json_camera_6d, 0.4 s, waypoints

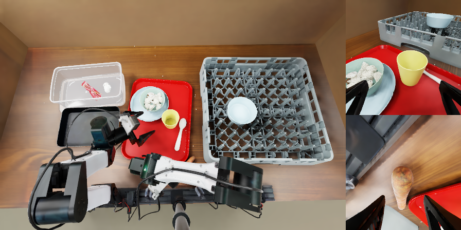R 8 233 765, 27 31 91, -73 -55 41, 53. L -108 32 777, 83 -39 40, 53 79 -31, 94. Camera 862, 0 -35 -94
{"right": {"position": [0.008, 0.233, 0.765], "rotation": [-0.625, 0.776, -0.078, -0.731, -0.547, 0.408], "gripper": 0.053}, "left": {"position": [-0.108, 0.032, 0.777], "rotation": [0.195, -0.472, -0.859, 0.527, 0.790, -0.314], "gripper": 0.094}}

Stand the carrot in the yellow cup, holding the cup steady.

{"right": {"position": [0.016, 0.251, 0.800], "rotation": [-0.639, 0.769, -0.016, -0.703, -0.575, 0.417], "gripper": 0.054}, "left": {"position": [-0.108, 0.032, 0.777], "rotation": [0.195, -0.472, -0.859, 0.527, 0.790, -0.314], "gripper": 0.094}}
